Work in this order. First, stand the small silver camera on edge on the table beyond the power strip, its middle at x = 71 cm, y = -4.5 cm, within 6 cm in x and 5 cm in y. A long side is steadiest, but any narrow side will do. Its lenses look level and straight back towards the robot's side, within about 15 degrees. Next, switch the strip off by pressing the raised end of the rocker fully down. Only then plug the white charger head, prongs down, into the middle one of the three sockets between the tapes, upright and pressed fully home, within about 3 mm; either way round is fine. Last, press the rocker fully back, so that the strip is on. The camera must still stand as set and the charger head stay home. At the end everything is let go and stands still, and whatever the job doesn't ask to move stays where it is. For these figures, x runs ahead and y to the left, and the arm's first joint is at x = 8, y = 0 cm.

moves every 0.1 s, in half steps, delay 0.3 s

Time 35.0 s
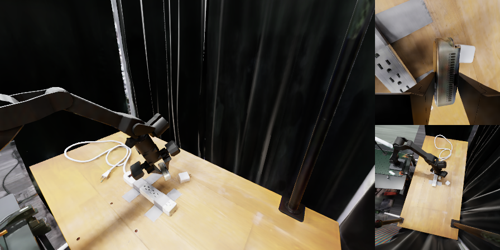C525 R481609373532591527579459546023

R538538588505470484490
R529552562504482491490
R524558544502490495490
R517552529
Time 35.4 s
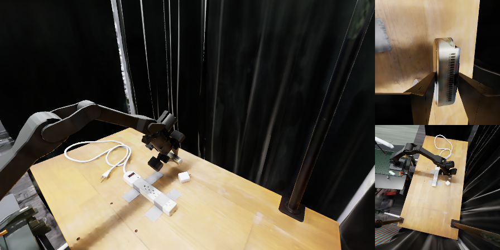C525 R489614394533585541556447564023

R512544519
R507522510
R503506505
R501494502
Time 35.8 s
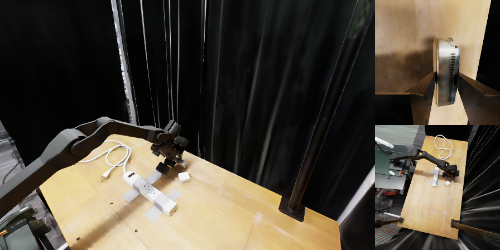C525 R492626401533584543552446566023

R500496500
hold
R503496501
hold
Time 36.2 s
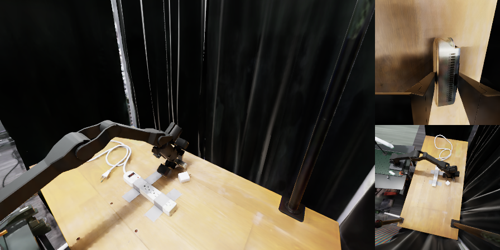C525 R492627401533584543552446566023

R502502499
R498508501
R498508501
R500508500
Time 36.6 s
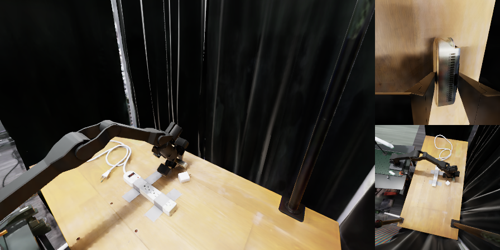C525 R493627401533584543552446566023

R499510498
R500510500
R499510498
R499512498
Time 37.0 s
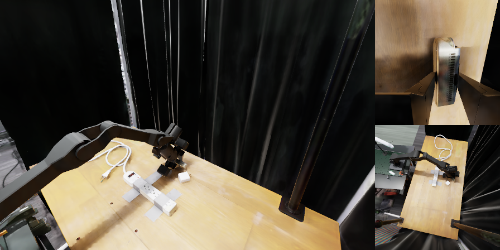C525 R493628401533584543552445566023

R499514498
R500500500500500500490
R500500500
R499506498
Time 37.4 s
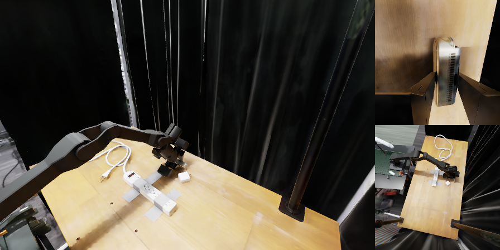C525 R493628402534583544552444565022

R499506498
R499502498498500501514
R499496498497500504514
R493484490497500504515
R488470486
R470456472497500504500
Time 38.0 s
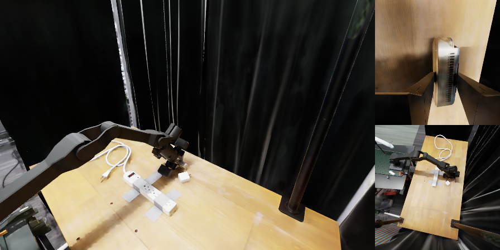C525 R493628401533584543552446566039

R454448463496502504500
R424458456488502513490
R400472454481502521490
R388480451476502523488
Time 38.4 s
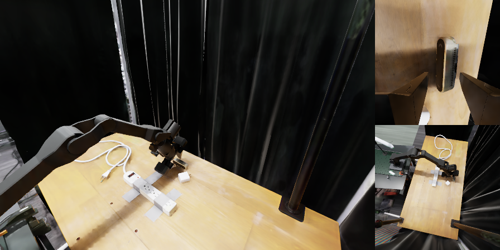C525 R488619396531586541553448567039

R390480451475502522494
R390482451476500519488
R390482451476500519495
R402498453477500516492
